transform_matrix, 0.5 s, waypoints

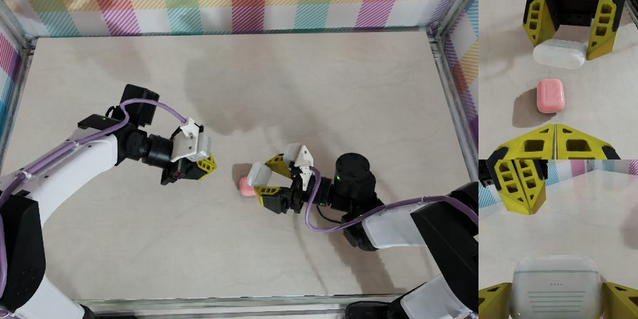R 282 -56 101, 36 91 -22, 89 -41 -20, 60. L 300 53 125, -9 -85 -52, -100 8 4, 0. Camera -6 2 812, 42 -1 -91, -3 -100 -1
right matrix: 0.268 0.892 0.365 0.282 0.120 -0.406 0.906 -0.056 0.956 -0.199 -0.216 0.101; gripper: 0.060
left matrix: -0.009 -0.996 -0.091 0.300 -0.525 0.082 -0.847 0.053 0.851 0.040 -0.523 0.125; gripper: 0.000

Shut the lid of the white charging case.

right matrix: 0.527 0.593 0.609 0.289 0.090 -0.751 0.654 -0.083 0.845 -0.290 -0.449 0.081; gripper: 0.019
left matrix: -0.025 -0.996 -0.086 0.299 -0.513 0.087 -0.854 0.052 0.858 0.023 -0.514 0.140
